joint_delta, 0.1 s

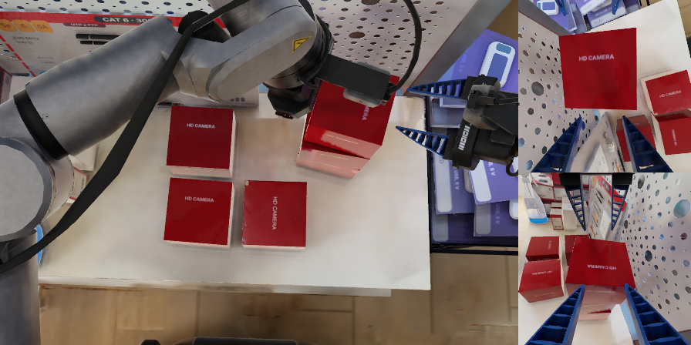R joints -27 -78 18 -92 47 -59 7, 435 -212 279, 31 81 -49, 95 -25 18, 51. L joints -112 30 -82 -60 -65 -72 -37, 461 -72 287, 8 -31 -95, -95 27 -17, 51. Camera 198 -8 994, 19 1 -98, 4 -100 0

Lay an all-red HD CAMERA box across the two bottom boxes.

R500500500500501500500499 L501534488419463554451499
